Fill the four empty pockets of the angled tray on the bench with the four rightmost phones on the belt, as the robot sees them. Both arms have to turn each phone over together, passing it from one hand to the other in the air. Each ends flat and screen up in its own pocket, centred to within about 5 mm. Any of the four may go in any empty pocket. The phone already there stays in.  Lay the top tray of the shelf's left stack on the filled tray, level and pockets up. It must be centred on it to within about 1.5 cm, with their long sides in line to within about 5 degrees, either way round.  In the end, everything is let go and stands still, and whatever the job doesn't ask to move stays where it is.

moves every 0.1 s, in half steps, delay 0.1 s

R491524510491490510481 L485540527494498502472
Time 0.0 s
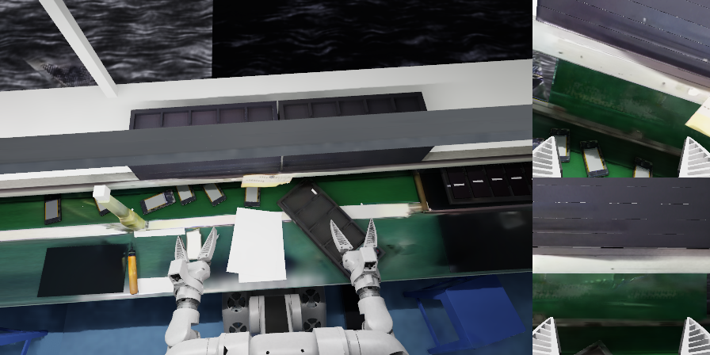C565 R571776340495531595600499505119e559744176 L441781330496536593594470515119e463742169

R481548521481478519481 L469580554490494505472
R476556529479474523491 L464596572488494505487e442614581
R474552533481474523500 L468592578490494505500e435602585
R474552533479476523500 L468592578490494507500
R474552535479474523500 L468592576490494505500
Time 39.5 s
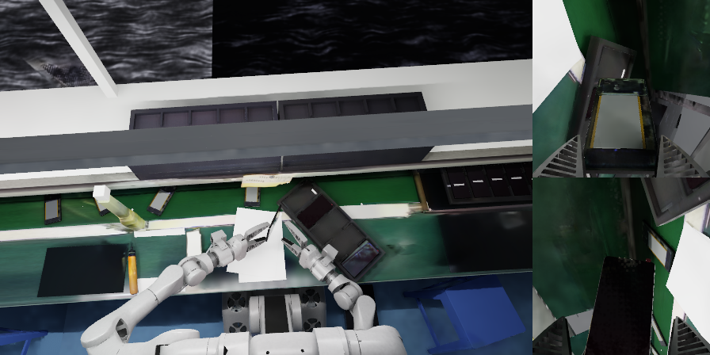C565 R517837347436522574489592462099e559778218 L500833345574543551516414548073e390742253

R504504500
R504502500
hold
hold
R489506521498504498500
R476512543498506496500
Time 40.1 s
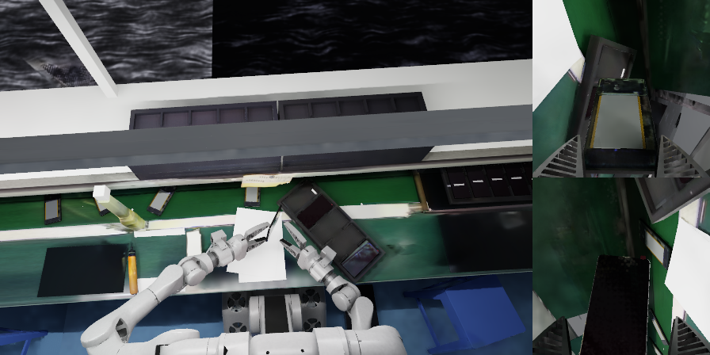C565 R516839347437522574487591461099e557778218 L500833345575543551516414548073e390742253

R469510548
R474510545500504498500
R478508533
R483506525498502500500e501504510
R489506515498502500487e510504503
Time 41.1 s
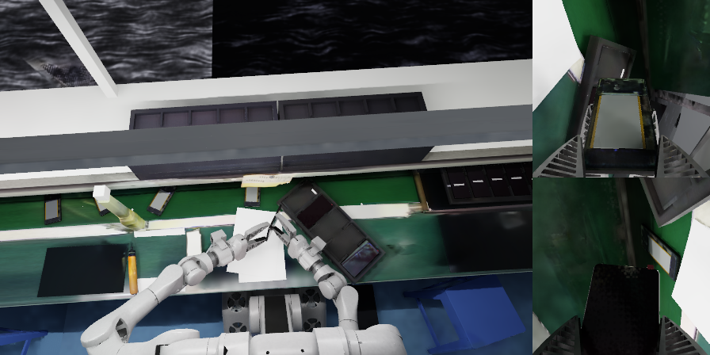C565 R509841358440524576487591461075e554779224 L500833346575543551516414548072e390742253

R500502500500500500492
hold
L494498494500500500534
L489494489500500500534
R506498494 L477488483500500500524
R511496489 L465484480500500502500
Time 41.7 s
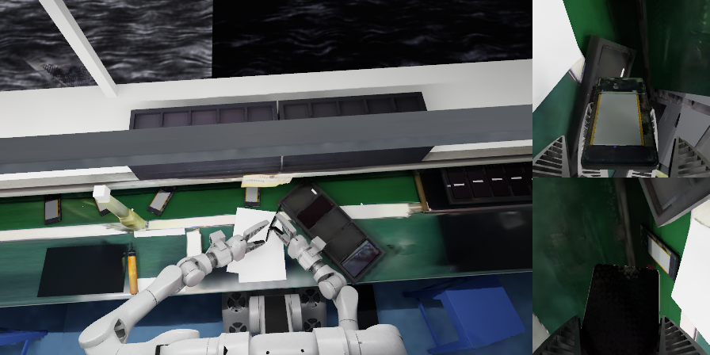C565 R509842358440524576487591461075e554779224 L499832345575542551516414548102e389740253

R519494487498498494490 L460496490503504512500
R525494487499498490490 L460506502505506520500
R534498504497496478490 L466524532508510532487
R539504518496496468490e518502493 L471536557512512543487e509522511
R544506544497494454490e515506513 L482542581515514547493e521546521
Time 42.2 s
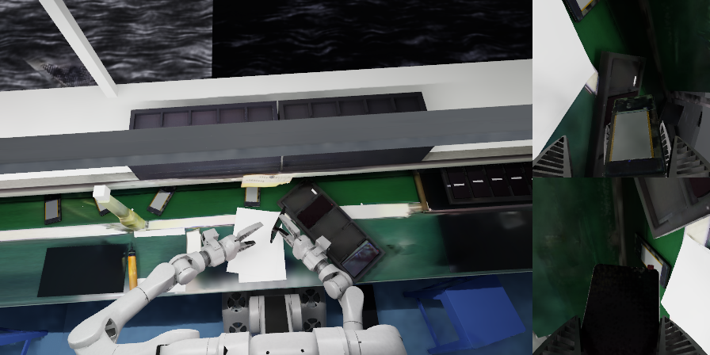C565 R515842358442533575499591459075e555779222 L490834346569553549534416543094e387735254

R541512558495492446490 L488554579513514547500
R542506574495492446490 L493550588515516549500
R540502578497492446490 L493542596517516549500
R540502578497492444490 L495540598517516549500
R540502578497492444490 L493540596517516549500
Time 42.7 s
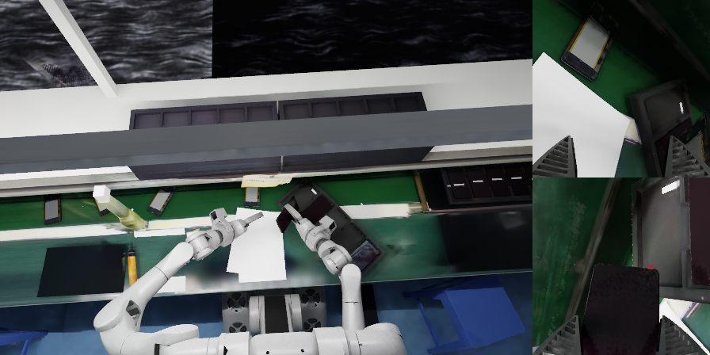C565 R525847371460562568544578455075e557781232 L486849364547574548573437526090e396746265

R542502580497492446490 L495540596517516549500
R544504580495492446490 L493542596515514549500
R542506578495492446490 L495542596515514549500
R538506578495492446490 L495542594515516549500e594522575
R534512568495498454490e455478586 L495542592515516551500e604516572
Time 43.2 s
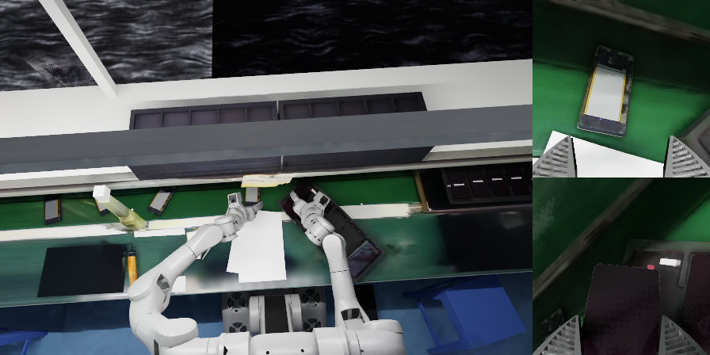C565 R536851389491578562578544456075e555781253 L482862385518582554596474508090e412753284

R529516560494506462490e442472573 L499550584513516551500
R506530534495518476490 L505524554508510529500
R501534524497528486490 L508496529504502506500
R497522510498520494490 L500496508
R492504506500506500490 L498500504
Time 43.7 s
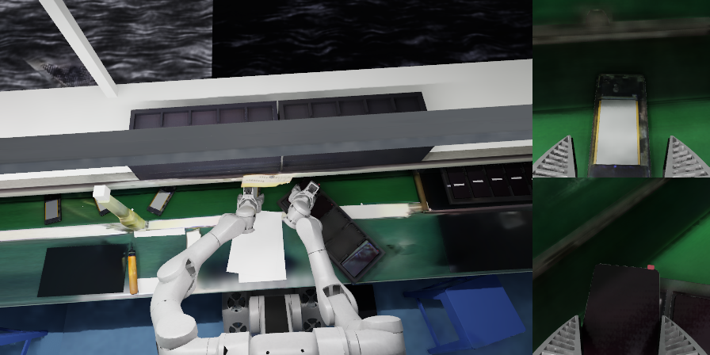C565 R543858398519580557581521445075e545776267 L482870398502581559600499498090e430754295

L498498504
L498498504
L498498504
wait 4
R500514498500508500490 L499516512
R500528498500516500490 L501534524
R498534498500518500490 L501540524500502500500
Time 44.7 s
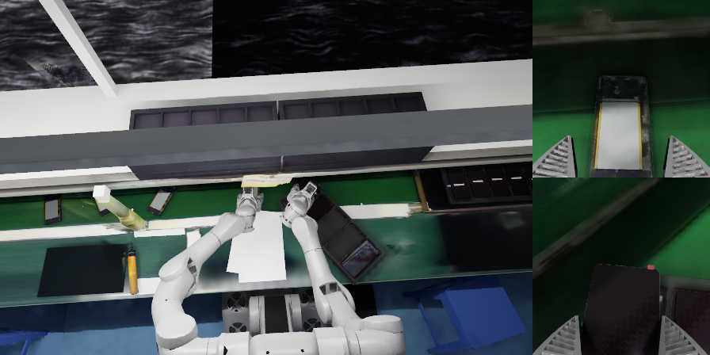C565 R542860398522580556578521441075e542774269 L481872400501581559600499498090e432754296

R498532502502514500490 L503534522
R498528502502510500490 L503530518
R500526502500506500490 L503526516
R500520502 L503520510
R502516504 L504514506
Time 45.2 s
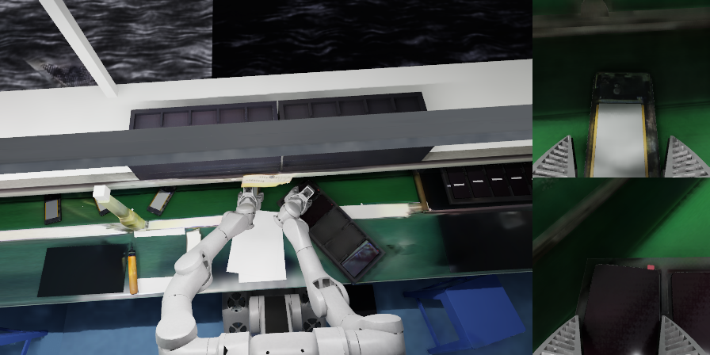C565 R542868398526580554572521434075e538771273 L481880405502581559600499498090e443753301

R502510502 L504510502
R502506502 L502506500
R502502502 L500504500
R502502502 L500504500
hold
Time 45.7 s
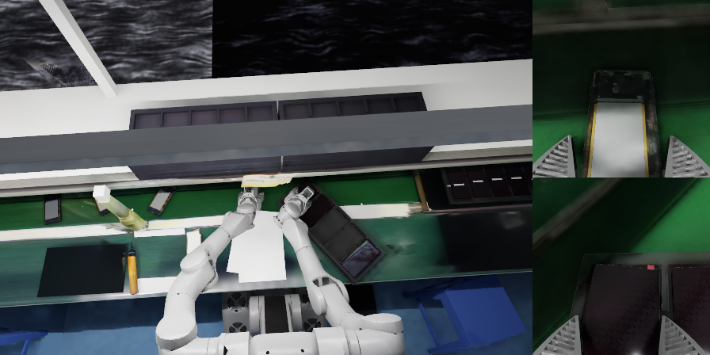C565 R542871398526580554572521434075e538771274 L481882405502581559600499498090e447753301

hold
hold
hold
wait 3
R500498500500500500514 L500500498500500500475
R500500500500500500509 L500500498500500500475
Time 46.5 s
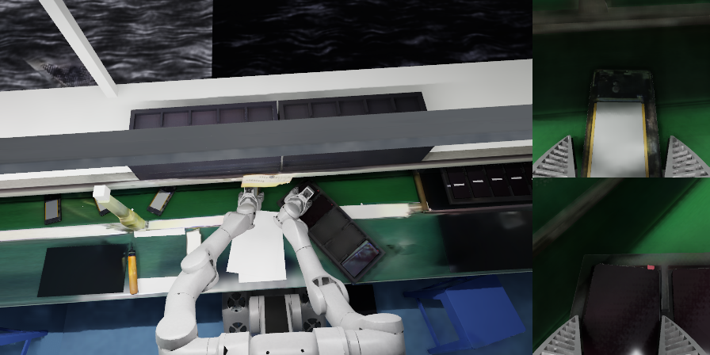C565 R542871398527580554572521434075e538770274 L482882405502581559600499498083e447753302

R500500500500500500506 L500498498500500502489
L500498498500500502493
L502496498500502500493
L500496498500502500493
L498500496
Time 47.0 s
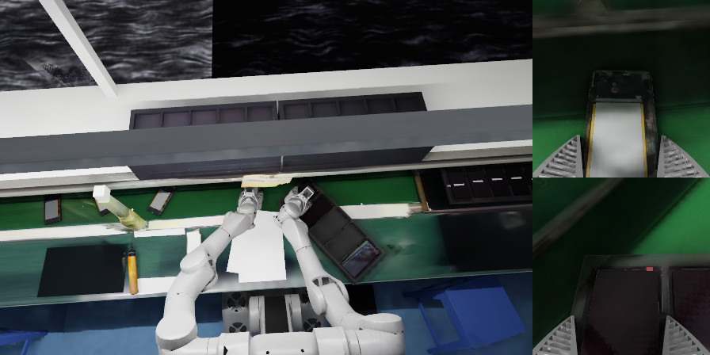C565 R542871398527580554572521434083e538770274 L482881406502580559600500497073e447753301

L498502496
L500502496
L500502496
hold
hold
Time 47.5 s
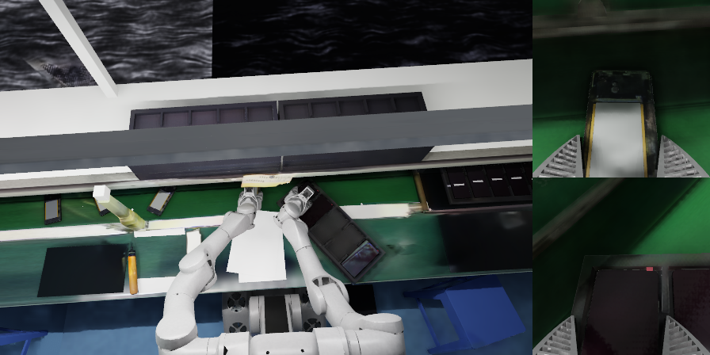C565 R542871398527580554572521434083e538771274 L482881405502581559600500497073e445753301

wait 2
R500482500500496500500 L496476500500500502488
R500464500500490500500 L492450498
R501450490500478500500 L470444498499508510490
R503442482502470502500 L446450495497514520490
R512430467504462504518 L416458497496520530490
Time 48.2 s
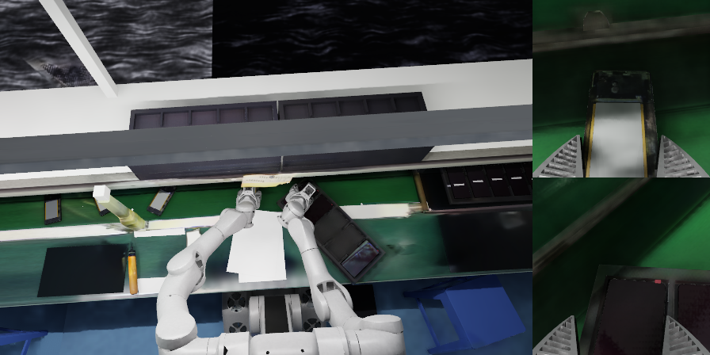C565 R542862399520579558578523442083e542774268 L478873404500581558600505493073e436751300

R516422457506456506518 L400462499498526538490
R527414441510456509511e572532420 L380468497498530544490
R530410430511456513500e574522422 L376470499496530546490
R521416415511454517500 L374472501496530546490e460474498
R525422413513454515500 L378470501496530546490e462478494
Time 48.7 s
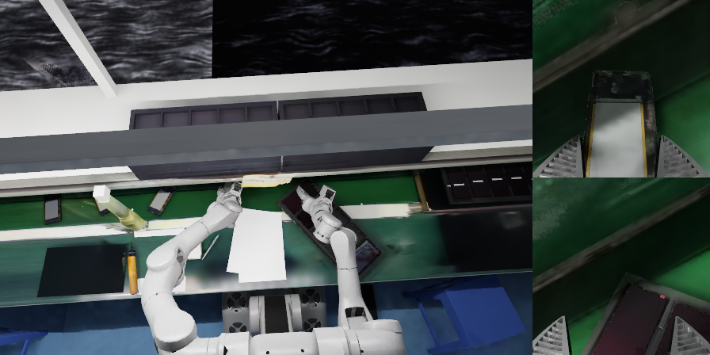C565 R546839388489574566590536475099e562782252 L453866402485580557587539469073e424743302

R529432411513454513500 L378480489494530546490
R529440407513452515500 L378480489494530546490
R531448406513450515500e670448431 L378470497492530544490
R531454404511450515500e662428435 L378468497488530543490
R535456406511452515500 L376464501482528543490
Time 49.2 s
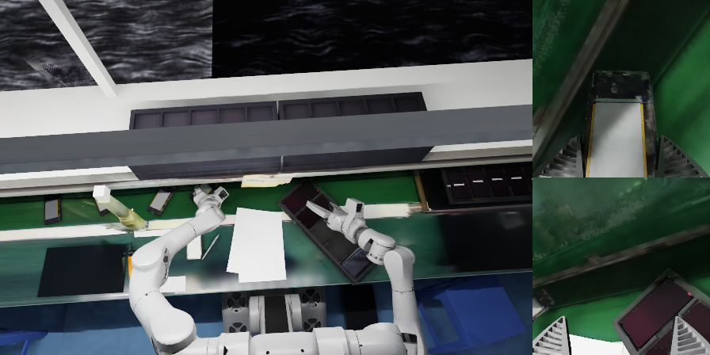C565 R552819368450559564584551518099e594777237 L423863398470576558553564444073e417737302

R537458408513452515500 L378462503478526543490
R523482441506472508500 L377458507476524543490e501460518
R511504475500490500500 L373458507474524543490e507464518
R500506492 L374470499472522543490
R500502498 L380468505472524543490
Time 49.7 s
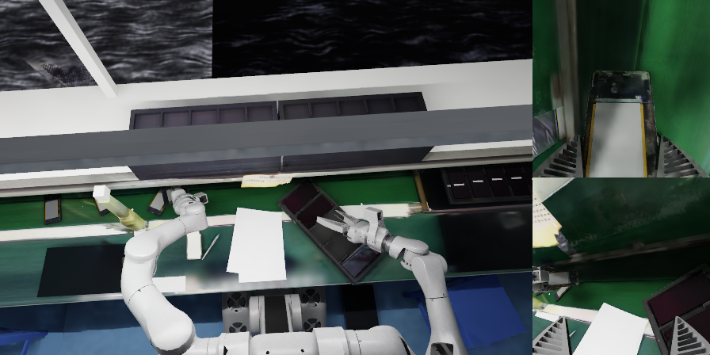C565 R557812355431550553572555542099e614765230 L392858395454574549511560421073e417728306

L389468514474526541490
L387474510472526541490
L387484508472526541490
L390490506472526543490
L438496505483514525490
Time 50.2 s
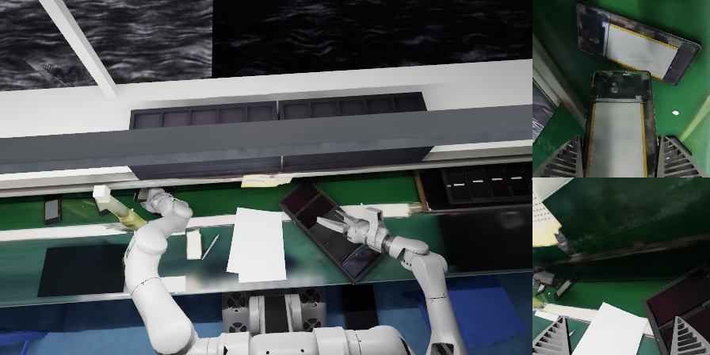C565 R557812355431550552572555542099e614764230 L361854393437565543473533410073e424728310

L488502503494504506490
L506502506e496502498
hold
L496502496
L494500498
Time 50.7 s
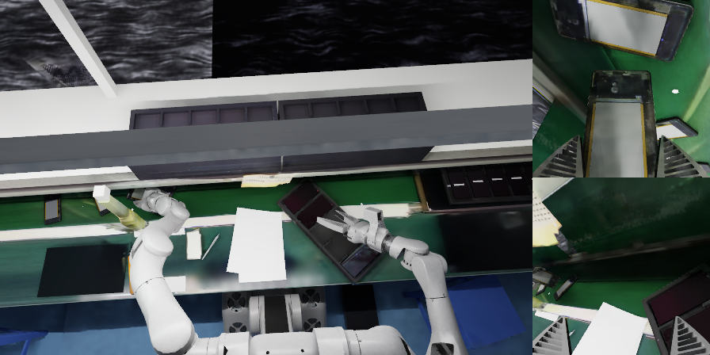C565 R557812355431550552572555542099e614764230 L357854394435563542467527409073e427731309

L498498502
hold
hold
hold
hold
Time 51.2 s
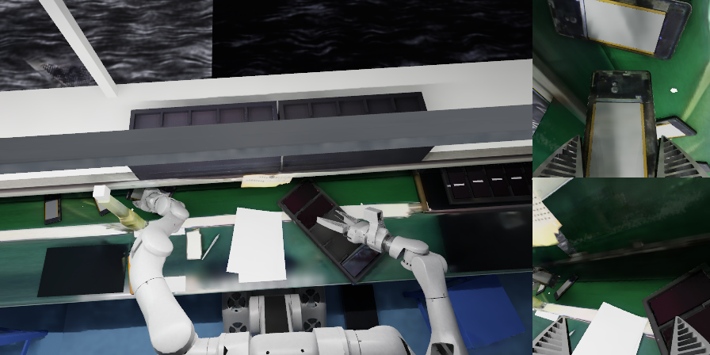C565 R557812355431550552572555542099e614764230 L356854394435563542467527409073e427732309

hold
L502512500
L502524500
L506528498
L506524498
L506516498
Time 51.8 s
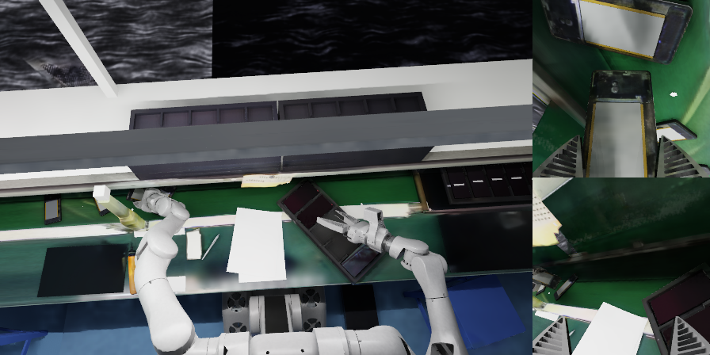C565 R557812355431550552572555542099e614764230 L356857394435563542467527409073e430736309

L506512498
L508508498
L510506499
L516504495502498500490
L521504491
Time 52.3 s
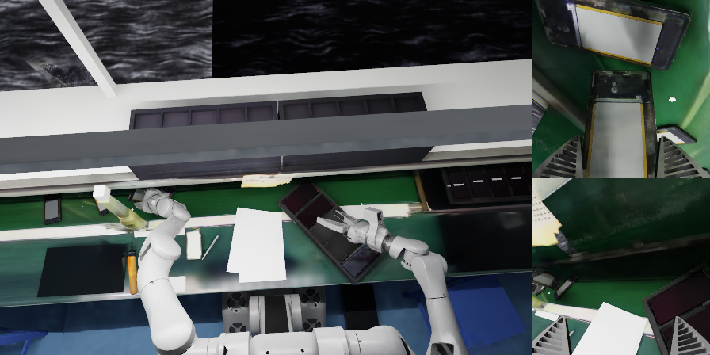C565 R557812355431550552572555542099e614764230 L357859393435563542467526409073e432738308

L527504487504494498490
L527500485506490498490
L527498483506488498490
L529502482506486498490
L533504482506486498490
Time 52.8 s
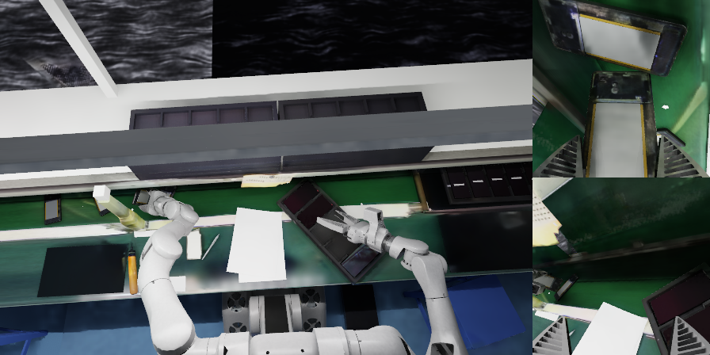C565 R557812355431550552572555542099e614764230 L362859390432562540474530408073e433737309

L533504482506486498490
L531502482506486498490
L531504484506486498490
L531502484506486498490
L533502484506486498490
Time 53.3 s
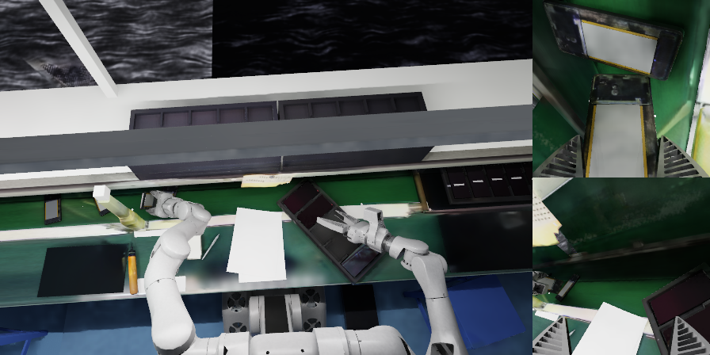C565 R557812355431550552572555542099e614764230 L369859386429561535486536408073e438739309

L533502486506486498490
L533504488506486498490
L535504488506486498490
L535504486506486498490
L523504489504492498490
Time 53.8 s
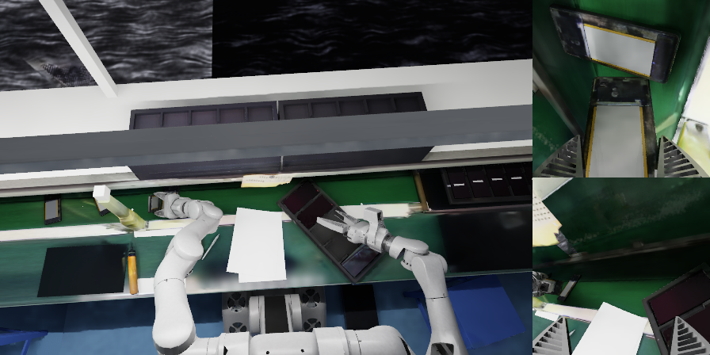C565 R557812355431550552572555542099e614764230 L376859384426560529498541409073e446742309

L512504495
L504502496
L502502496
L502502498
hold
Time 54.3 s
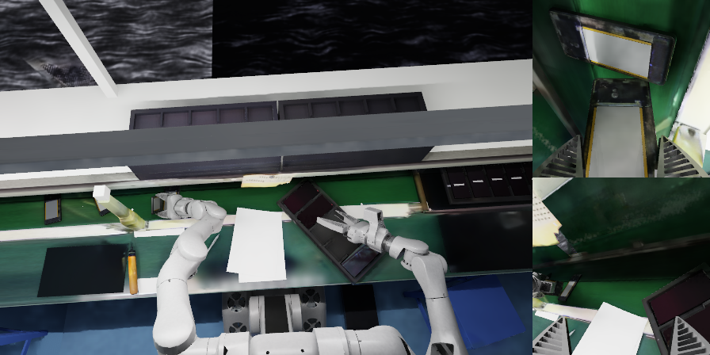C565 R557812355431550552572555542099e614764230 L378859383425560528500542409073e449743309

hold
hold
hold
hold
L510478497506498492490
L520454493513494485490
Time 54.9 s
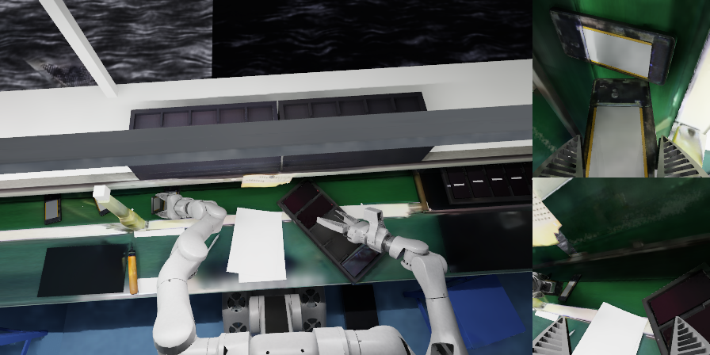C565 R557812355431550552572555542099e614764230 L379859383426561528501543410073e446742308

L532440492523490473490e352416504
L539444490532486466490
L551464479536484458490
L558482465539482454490
L570488466543482450490
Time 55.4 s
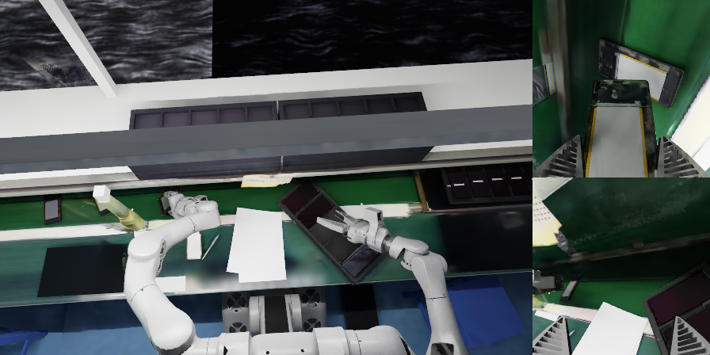C565 R557812355431550552572555542099e614764230 L394848382443572539526561425073e416729303

L565502455541482452490e402526387
L571522444537484452490e424520392
L574508464541484450490
L578506466541484448490
L580512458539484448490
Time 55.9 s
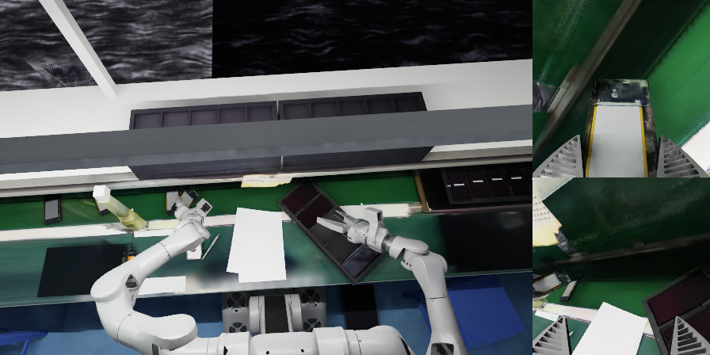C565 R557812355431550552572555542099e614764230 L414845378469573561564564457073e395733279

R498502498498502502500 L582508462541484448490
R496504498 L584506465541482448490e492544421
R486510497493504510500 L584502469535482446490e504552430
R478514495489506513500 L589516455525484443490
R474518497483510519500 L586512461511484443490
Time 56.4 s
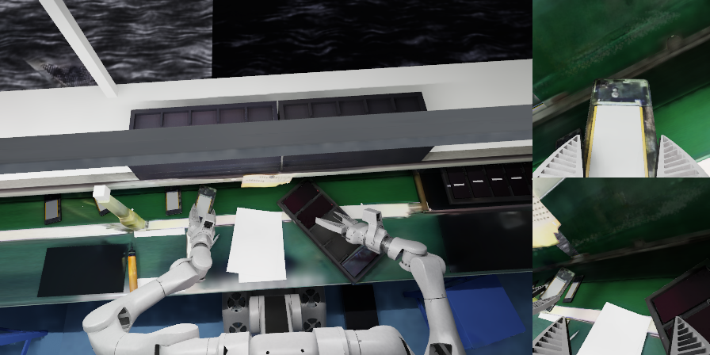C565 R555814354430549552571559539099e612766230 L434843372489557581592536487073e391740261

R466520498481512523500 L584500472503484442490
R462524498479514527500 L585492479489486439490
R460524498479516527500 L587490477479490437490
R458526496479516527500 L583482482475492437490e485476483
R456524496479514527500 L579484482475492437490e487480481
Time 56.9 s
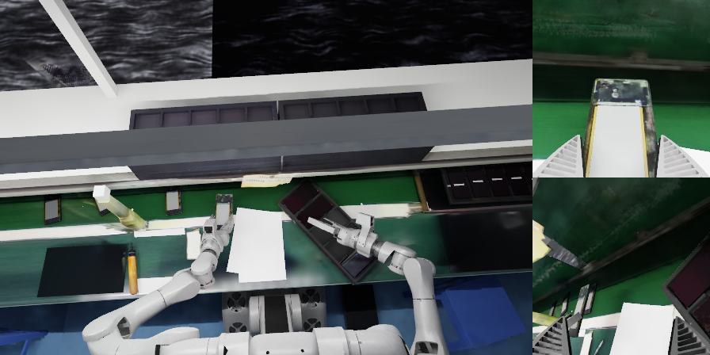C565 R547820353427543552560578519099e603772231 L455844366510564576599483501073e390742256

R458524496478514529500 L582496468471494438490
R458524496478514529500 L580496470471494438490
R458526494479514527500 L577488482475494439490
R456524496479514527500e466512496 L573490482475492441490
R456524496478514529500e470510496 L575490482473492440490
